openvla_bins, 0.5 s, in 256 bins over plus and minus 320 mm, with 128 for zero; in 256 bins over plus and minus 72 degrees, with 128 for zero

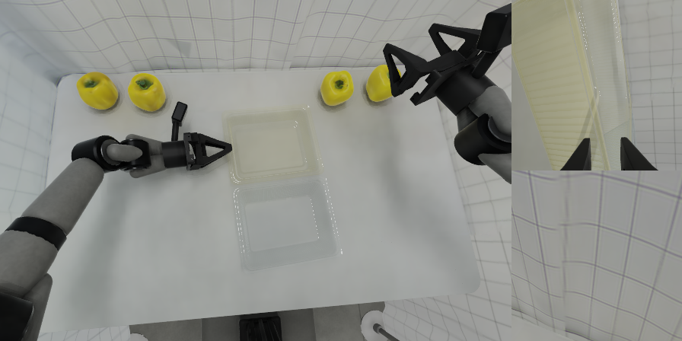R 253 -208 414, -44 -82 36, 90 -42 14, 88. L -67 -49 583, 95 -13 29, 28 -13 -95, 15. Camera 621, 6 -23 -97

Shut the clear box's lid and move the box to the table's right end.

128 127 127 129 128 128 255 128 128 124 141 137 128 29
